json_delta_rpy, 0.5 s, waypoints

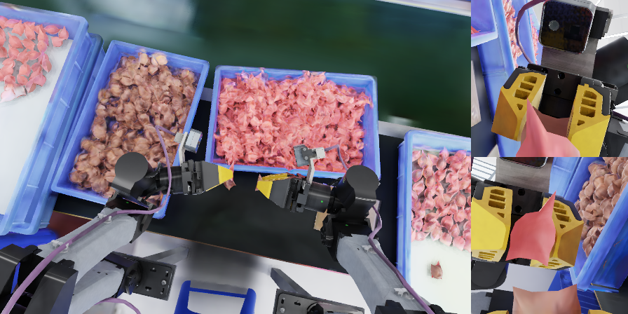R 257 -36 170, 5 100 -6, 37 -8 -93, 25. L 259 43 177, 32 -95 -5, -11 -9 99, 24. Camera 150 1 772, 24 5 -97, 21 -98 0

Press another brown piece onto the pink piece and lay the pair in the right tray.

{"right": {"position": {"x": -4.0, "y": 6.7, "z": 15.0}, "rotation": {"roll": 3.4, "pitch": 7.1, "yaw": 3.2}, "grip": 0.23}, "left": {"position": {"x": -8.5, "y": -16.3, "z": 4.9}, "rotation": {"roll": -3.0, "pitch": -8.0, "yaw": -7.1}, "grip": 0.23}}
